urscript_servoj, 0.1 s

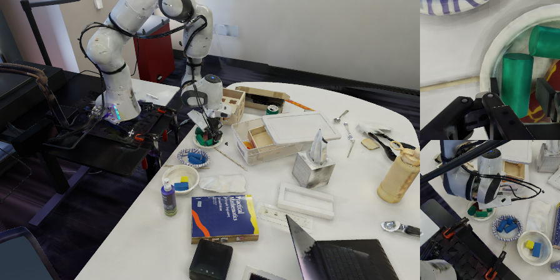R joints 15 45 -1 -142 -8 187 -30, 386 116 32, -1 0 -100, -78 62 1, 41. Camera 733 -928 984, -25 72 -65, 95 33 0
servoj([0.2643, 0.7786, -0.0146, -2.4867, -0.1407, 3.2645, -0.5223])
rq_move(134)

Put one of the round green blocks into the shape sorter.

servoj([0.2643, 0.7786, -0.0146, -2.4867, -0.1407, 3.2658, -0.5223])
rq_move(145)
